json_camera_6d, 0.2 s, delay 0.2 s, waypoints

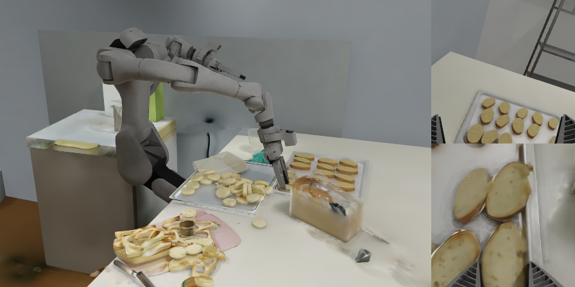R 272 156 1823, 30 93 21, -36 32 -88, 46. L 115 -306 2102, 88 44 -19, -23 4 -97, 119. Camera 803, 0 -94 -34
{"right": {"position": [0.272, 0.156, 1.823], "rotation": [0.880, -0.191, -0.434, -0.364, 0.316, -0.876], "gripper": 0.046}, "left": {"position": [0.115, -0.306, 2.102], "rotation": [0.417, -0.899, -0.134, -0.231, 0.038, -0.972], "gripper": 0.119}}

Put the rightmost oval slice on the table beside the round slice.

{"right": {"position": [0.270, 0.160, 1.827], "rotation": [0.884, -0.190, -0.428, -0.358, 0.314, -0.879], "gripper": 0.047}, "left": {"position": [0.115, -0.306, 2.102], "rotation": [0.417, -0.899, -0.134, -0.231, 0.038, -0.972], "gripper": 0.119}}
